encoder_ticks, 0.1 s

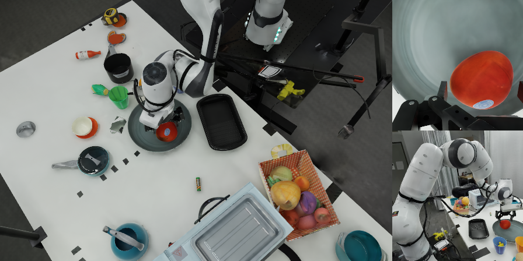R joints -10 37 9 -107 -10 144 -53, 629 -14 66, -1 -1 -100, -86 51 0, 86. Camera 968 416 1081, -35 -29 -89, -63 77 0
1937,2468,2150,828,1929,3684,1446,86

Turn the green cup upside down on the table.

1983,2475,2103,933,1835,3510,1481,86
